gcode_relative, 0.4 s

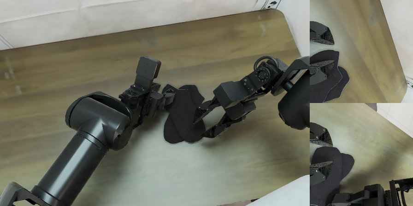R 410 -103 66, -11 56 -82, 95 30 7, 33. L 564 -34 16, 52 -48 -70, -60 -79 9, 33. Camera 156 65 880, 39 -7 -92, -17 -99 0

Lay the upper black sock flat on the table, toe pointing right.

T1 G91 G1 X0.0 Y0.0 Z0.0 A0.0 B0.0 C0.0 S34.4
T2 G91 G1 X0.0 Y-0.6 Z-0.4 A-0.4 B-0.4 C0.2 S0.0
